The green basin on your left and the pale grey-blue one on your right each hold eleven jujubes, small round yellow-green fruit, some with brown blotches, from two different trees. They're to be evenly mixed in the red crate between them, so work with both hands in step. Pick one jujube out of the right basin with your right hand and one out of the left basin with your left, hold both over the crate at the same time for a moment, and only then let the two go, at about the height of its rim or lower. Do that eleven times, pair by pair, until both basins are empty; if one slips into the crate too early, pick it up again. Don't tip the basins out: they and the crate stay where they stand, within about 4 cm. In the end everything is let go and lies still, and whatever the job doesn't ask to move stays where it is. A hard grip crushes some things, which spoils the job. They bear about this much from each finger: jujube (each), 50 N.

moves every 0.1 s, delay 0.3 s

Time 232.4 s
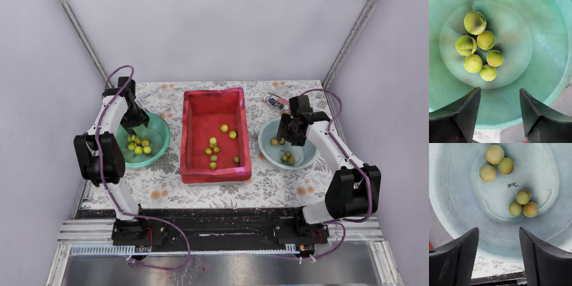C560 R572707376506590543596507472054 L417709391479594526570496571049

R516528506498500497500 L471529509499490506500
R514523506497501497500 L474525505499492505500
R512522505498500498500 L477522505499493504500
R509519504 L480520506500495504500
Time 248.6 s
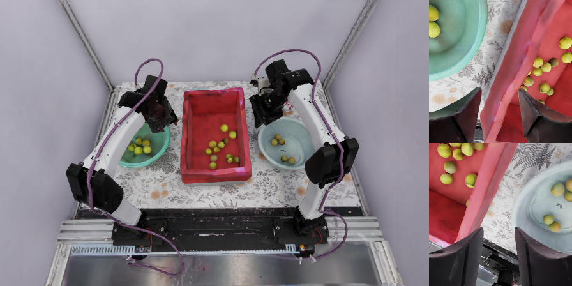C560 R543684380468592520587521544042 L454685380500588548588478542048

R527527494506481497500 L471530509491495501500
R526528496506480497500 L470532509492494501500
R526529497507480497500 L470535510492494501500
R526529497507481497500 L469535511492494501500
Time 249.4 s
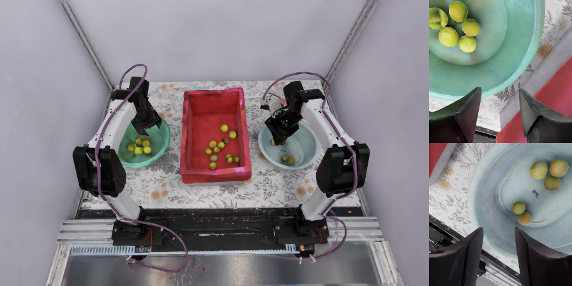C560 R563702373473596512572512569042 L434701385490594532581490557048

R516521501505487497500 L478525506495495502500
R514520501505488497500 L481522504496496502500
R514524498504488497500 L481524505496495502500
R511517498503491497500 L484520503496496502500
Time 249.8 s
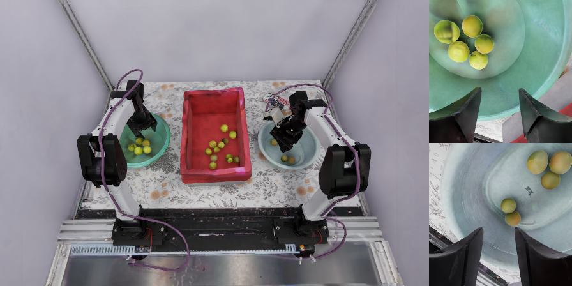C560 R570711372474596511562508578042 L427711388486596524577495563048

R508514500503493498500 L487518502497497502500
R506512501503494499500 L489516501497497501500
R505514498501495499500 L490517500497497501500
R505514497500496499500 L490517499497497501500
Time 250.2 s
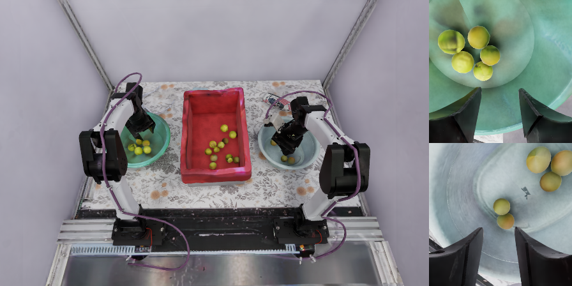C560 R573717371476596511555504584042 L424717389484597521575498566048

R505514497500497499500 L490516498497497501500
R505515496 L491514499497497501500
R505516495499497499500 L490514500498497501500
R505515496 L490514499497497501500
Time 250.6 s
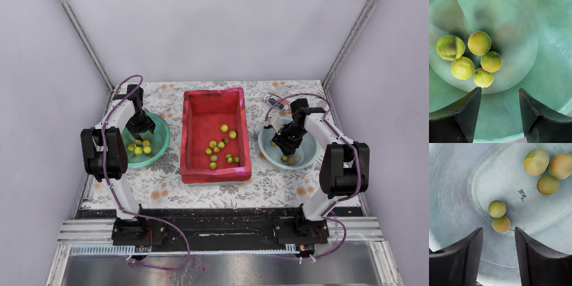C560 R574719372476596512552502586042 L423720390483597520575499566048

R504512496 L491511498498497500500
R503511496 L492508498498497500500
R503510495 L493506498498498500500
R502509494 L493505498498498500500
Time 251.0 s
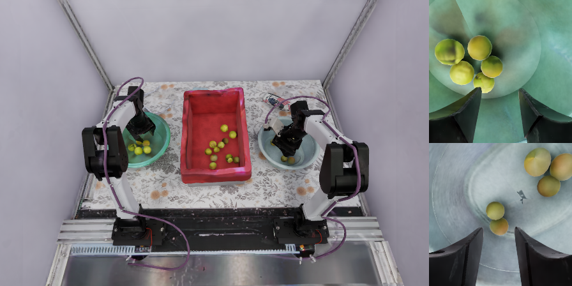C560 R575722372477596513550500587042 L422723390483597519574501567048

R502509494497499500500 L493505497498498500500
R502509493497499500500 L493505497498498500500
R502508494497499500500 L494505497
R501506496 L497504497
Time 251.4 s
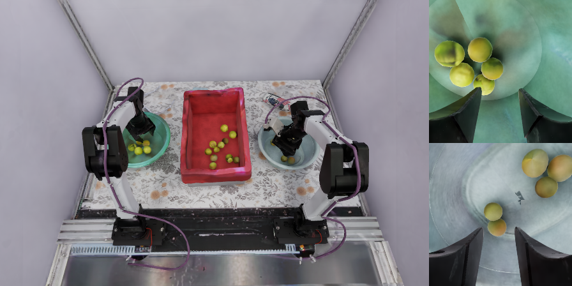C560 R575722373477596514549499587042 L422723390482597519574500567048

R500503498 L499502498
hold
hold
hold
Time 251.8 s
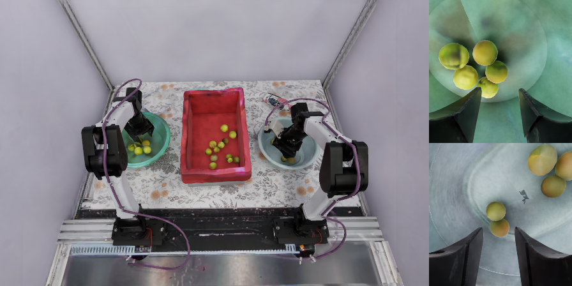C560 R575724371477597511549501587042 L420725389482597517573501568048

hold
R499503500 L499503500500500500494
R497507499 L498507500500500500494
R497509499 L497509501
R496511500 L497512501
R496511502 L497512503
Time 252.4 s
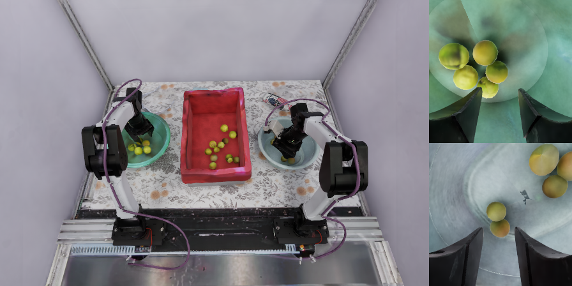C560 R576724371477597511549502587042 L420725389482597517573501568044

R496512502 L497512504
R496512502 L497512504
R496511502 L497511504
R496510503 L498511504
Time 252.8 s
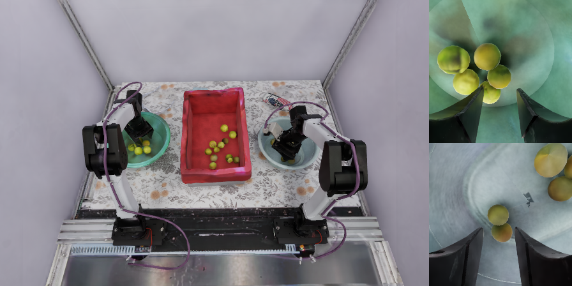C560 R576728370477597510549502587042 L419728389482597516573502569042

R496510503 L499510504
R496510503 L499510504
R496510502 L499510503
R496510502 L499509503
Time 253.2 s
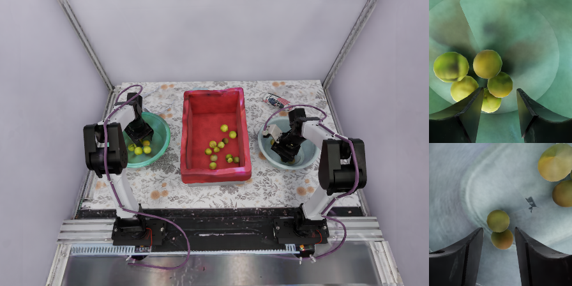C560 R576731370477597510549502587042 L419732389482597516572502569042

R496509502 L499509503
R496506502 L499506503
R496504502 L499504503
R496501502 L499501503
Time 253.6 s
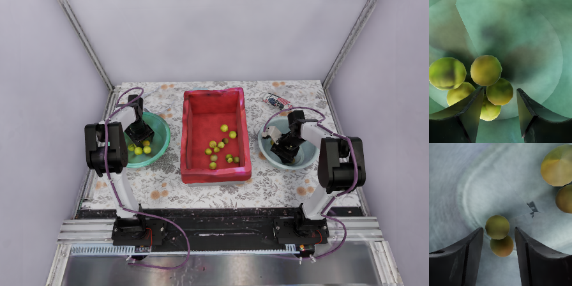C560 R576734370477597510549502587042 L419735389482597516572502569042

R496501501 L499500503
R496501500 L500501502
R496501500
R496501500
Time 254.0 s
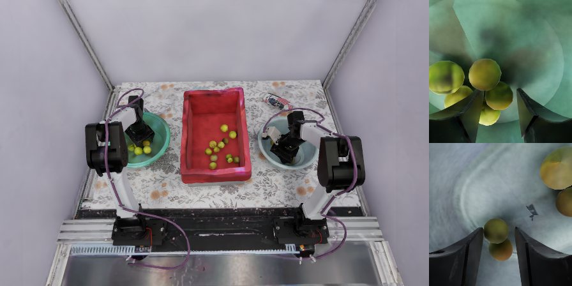C560 R576735370477597511549501587042 L419736389482597516572502569042

R497501500
hold
hold
hold
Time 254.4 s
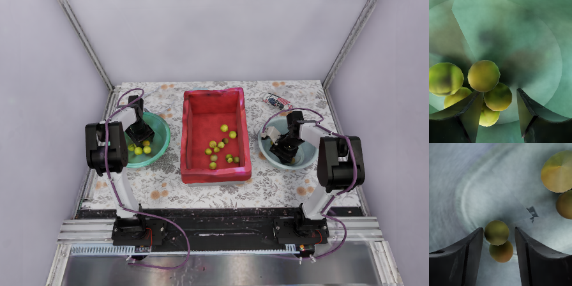C560 R575735370477597511548501587042 L419736390482597517573501569042

hold
hold
R500499500500500500474 L500500500499500500478
R500499500500500500474 L500500500499500500478
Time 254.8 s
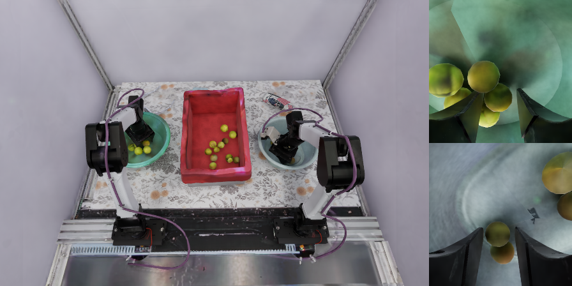C560 R575736370477597511549502587042 L418736390482597517573502568042

R500499500500500500481 L500499500500500500484
R500499500500500501489 L500499500500500500487
R500499500500500500489 L500499500500500500487
R500499500500500500489 L500499500500500500487
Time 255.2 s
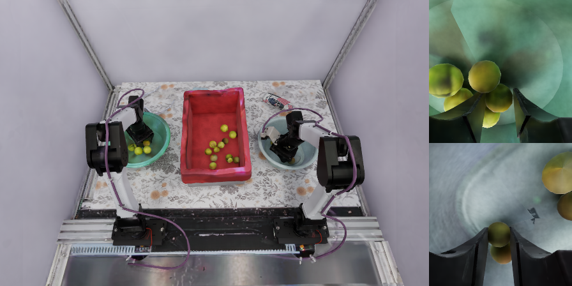C560 R575736370477597511549502587028 L418736390482597517573502568033

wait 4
R501488506 L502487502
R501476512 L504474504
R499456520501504502490 L511453506500502498490
R496441524502508504490 L517435510502505497490
R488435514501514508490 L527426507504509495490
R480434503500519512490 L537423500504513492490
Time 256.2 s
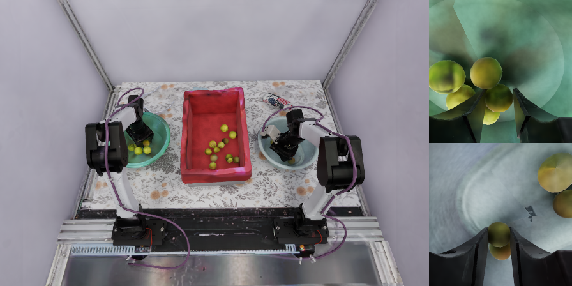C560 R574732372477597511549501587028 L418734389482597515573503568033

R469436488500523514490 L549424491504517490490
R474451486500518511490 L540441490503514492490
R467449485502518512490 L542442489504514491490
R463449485502520513490 L545443487503515491490
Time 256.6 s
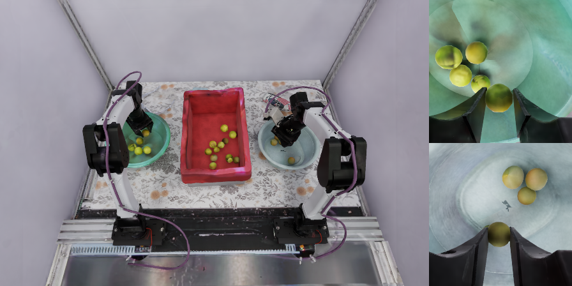C560 R572716380474595518559501580028 L423718394486597518577499564033

R457443483503524515490 L552435488504516490490
R451438482505525516490 L559432488506518489490
R450437482506527516490 L560436485505518489490
R453446486505526515490 L555451482503516490490
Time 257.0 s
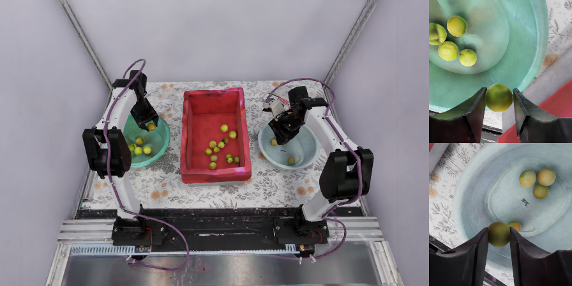C560 R563703375470593523572507569028 L433704393494598521584493554033

R457457489504525513490 L551461483502514490490
R461468493504524511490 L550474485501512491490
R462473497504523510490 L550481488501512492490
R460476502507523510490 L552487492501511492490
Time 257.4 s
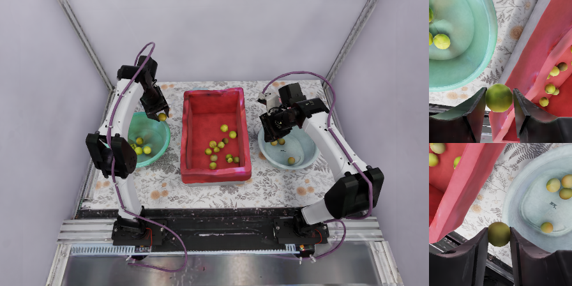C560 R547688369463587533583515554028 L449687392505596528590484539033

R458477507509523511490 L554491494501511491490
R456481510511523512490 L554496495502511491490
R456485511511523512490 L554498495502510491490
R459494511511524512490 L553503497504509490490
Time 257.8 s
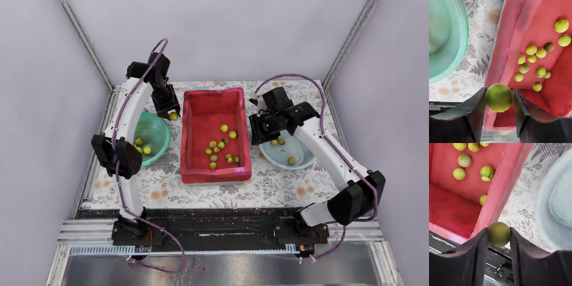C560 R535685363464586536590521539028 L462683389513595527594479528033

R461502511510524512490 L553509500504509489490
R464511512509524512490 L551517501504509489490
R465513514510524512490 L548520501504509489490
R467515517510522512490 L545519502505508489490
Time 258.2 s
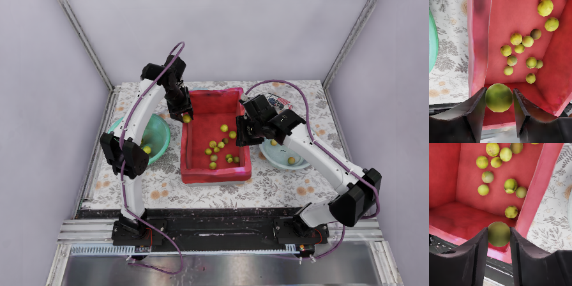C560 R521685361464582545593527525028 L474684387520595525595475517033

R471515518509520510490 L541515503506507489490
R476513518509517509490 L536510504506506489490
R484504517508513508490 L529501504506504490490
R486502515508510506490 L526498503505503492490
